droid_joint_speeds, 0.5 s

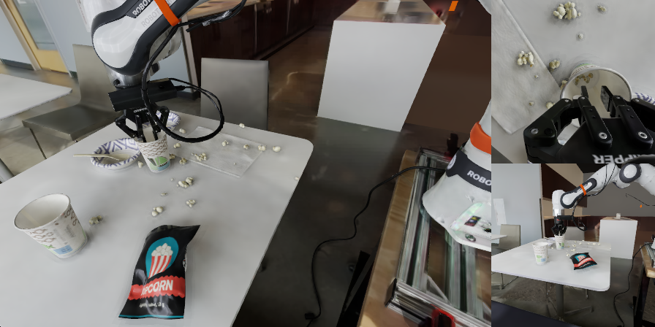R joints 15 51 3 -73 -4 124 42, 718 220 90, -1 0 -100, 42 91 0, 27. Camera 173 530 447, 46 -64 -62, -82 -57 -3

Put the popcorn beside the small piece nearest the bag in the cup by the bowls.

[0.13, -0.33, -0.06, -0.29, 0.06, -0.04, 0.68, 0.62]
